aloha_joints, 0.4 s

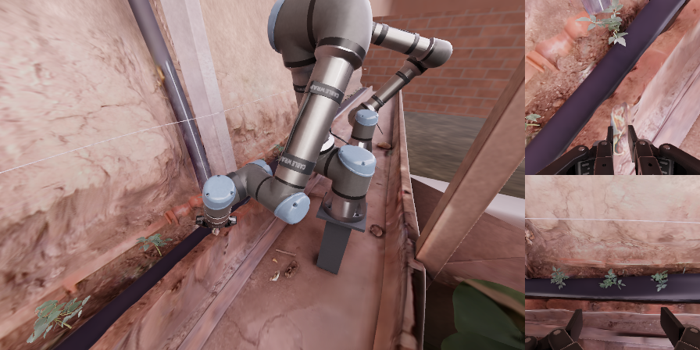R joints -72 -53 -112 -78 81 16, 371 -371 620, 47 -1 -88, -1 -100 1, 88. L joints -22 -113 -132 -34 60 126, 397 561 159, 41 -33 -85, -80 -58 -16, 20. Camera 6 959 690, 39 -77 -50, -89 -46 0
[-0.391, -1.970, -2.309, -0.602, 1.049, 2.202, 0.23, -1.264, -0.929, -1.952, -1.362, 1.421, 0.271, 1.00]

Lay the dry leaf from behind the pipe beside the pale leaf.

[-0.402, -2.334, -2.451, -0.094, 1.323, 2.540, 0.00, -1.264, -0.929, -1.952, -1.362, 1.421, 0.271, 1.00]
